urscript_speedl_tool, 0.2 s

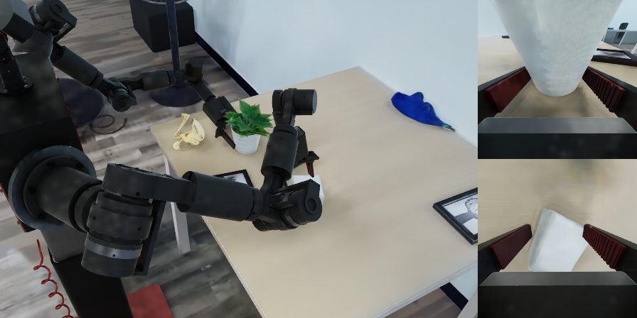R 192 944 957, 25 96 14, 85 -29 44, 86. L 26 963 1186, 56 24 -79, -82 -1 -58, 86. Camera 985, 0 66 75, 100 0 0

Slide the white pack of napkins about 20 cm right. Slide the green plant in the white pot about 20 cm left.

speedl(in_tool([-0.165, 0.000, 0.003, 0.00, 0.00, 0.00]), a=5) # right
rq_move(0) # right
speedl(in_tool([-0.001, 0.000, -0.006, 0.00, 0.00, 0.00]), a=5) # left
rq_move(12) # left
